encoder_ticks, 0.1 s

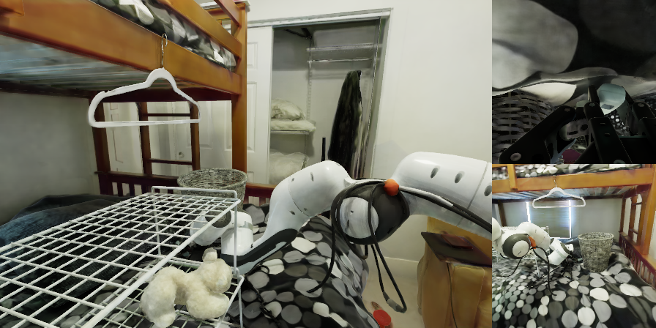R joints 16 78 7 -48 -66 167 72, 856 329 128, 72 9 -69, -5 100 7, 23. Camera 57 539 628, 84 -50 -21, -51 -86 1
2225,2936,2126,1507,1292,3945,2871,23

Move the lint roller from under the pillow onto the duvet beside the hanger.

2258,2812,2028,1321,1178,4039,3030,0
